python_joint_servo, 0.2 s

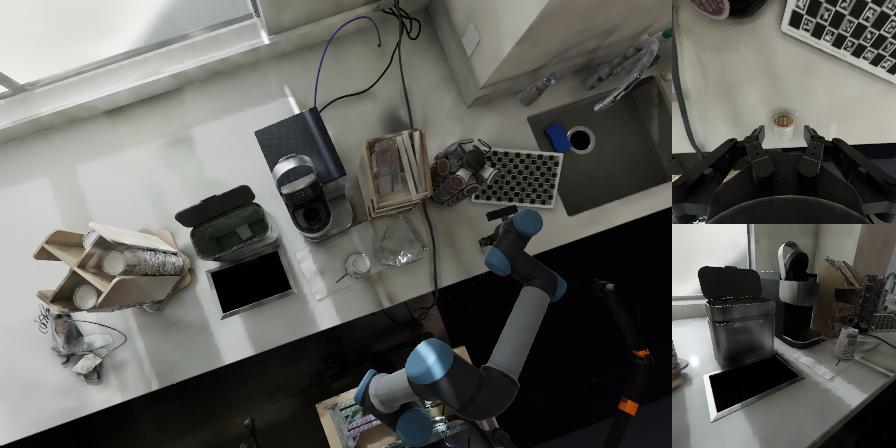R joints -237 -62 84 -107 -95 -52, 443 -485 82, -11 1 -99, -9 -100 0, 62. Camera 534 61 1531, 11 -4 -99, -35 -93 0
arm.servo_j([-4.142, -1.083, 1.458, -1.876, -1.664, -0.912])
arm.gripper.move(0.062)

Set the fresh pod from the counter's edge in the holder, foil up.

arm.servo_j([-4.141, -1.061, 1.491, -1.928, -1.672, -0.944])
